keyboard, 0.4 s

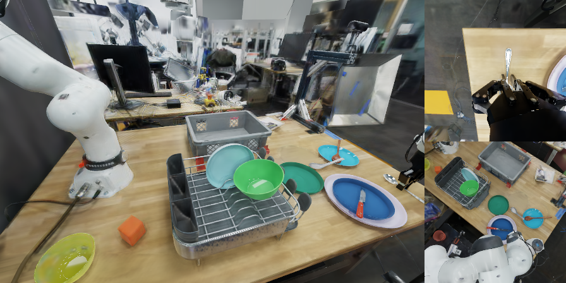R 785 515 484, 0 100 1, -96 0 -27, 22. Camera 528, 1 54 84, 100 -2 0

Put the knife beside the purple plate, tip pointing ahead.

> a4 r38 s2 e1 z5
